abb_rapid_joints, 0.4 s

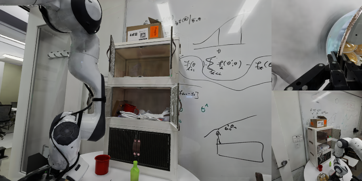R joints -5 55 5 -129 133 141 -105, 414 102 66, 38 50 -78, 40 67 62, 9. Camera 3 -410 423, 91 41 8, 41 -91 4
MoveAbsJ [-4.9,54.8,5.1,-129.0,132.9,141.2,-104.8], vmax, fine, tool0;
g_MoveTo 9.2;

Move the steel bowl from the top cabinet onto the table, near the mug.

MoveAbsJ [-5.0,55.0,5.3,-128.9,133.1,141.4,-105.0], vmax, fine, tool0;
g_MoveTo 36.9;
